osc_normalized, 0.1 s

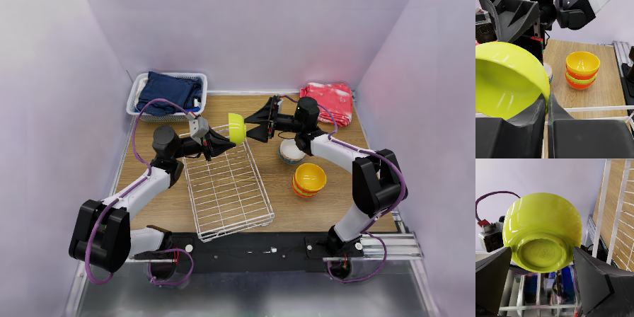R 346 3 265, 21 98 -2, 0 -2 -100, 71. L 277 57 267, 20 -98 9, -98 -20 3, 5. Camera -112 45 855, 49 -1 -87, -1 -100 0

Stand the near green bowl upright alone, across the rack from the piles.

[-0.018, -0.068, -0.007, -0.065, -0.017, -0.028, -0.66, -0.015, 0.060, -0.017, 0.058, 0.077, 0.054, 1.00]
